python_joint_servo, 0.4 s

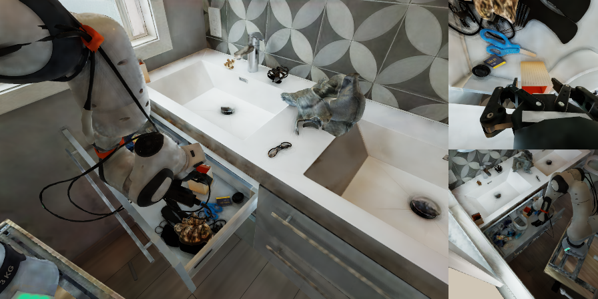R joints -32 44 6 -141 -21 208 -11, 490 -144 -193, 43 2 -90, -5 100 0, 83. Camera 101 -487 447, 62 35 -70, 44 -89 -5
arm.servo_j([-0.560, 0.767, 0.105, -2.459, -0.359, 3.628, -0.191])
arm.gripper.move(0.083)

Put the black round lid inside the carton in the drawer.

arm.servo_j([-0.557, 0.765, 0.105, -2.460, -0.357, 3.635, -0.191])
arm.gripper.move(0.082)
